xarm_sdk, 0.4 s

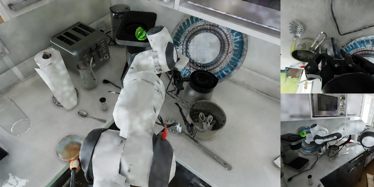R 758 -153 139, 9 -43 -90, 99 15 3, 59. Camera 119 -63 823, 62 12 -78, 18 -98 0
arm.set_servo_cartesian([758.1, -153.4, 139.5, 178.2, 26.3, 97.8])
arm.set_gripper_position(569)

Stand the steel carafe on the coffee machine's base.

arm.set_servo_cartesian([770.3, -172.6, 140.5, 175.8, 26.7, 95.6])
